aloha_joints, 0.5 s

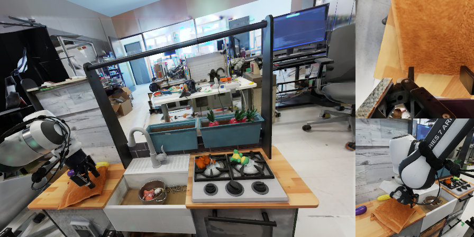R joints 22 62 -2 -88 -20 148 105, 623 211 46, 5 -18 -98, 92 39 -3, 66. Camera 231 -327 453, 90 24 -38, 17 -96 -21
[0.387, 1.085, -0.038, -1.539, -0.347, 2.583, 1.835, 0.74]

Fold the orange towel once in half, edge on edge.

[0.370, 1.167, -0.033, -1.471, -0.352, 2.626, 1.807, 0.74]
